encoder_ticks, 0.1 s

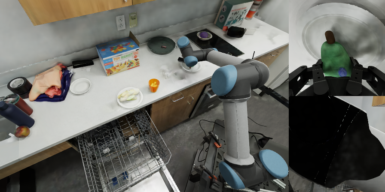R joints -231 -44 68 -128 -123 -135, 512 -629 38, -30 -50 -81, 95 -24 -20, 49. Camera 438 382 810, 27 -53 -80, -89 -45 0
-578,1549,2825,587,647,517,49

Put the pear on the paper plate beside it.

-578,1549,2825,586,647,517,85
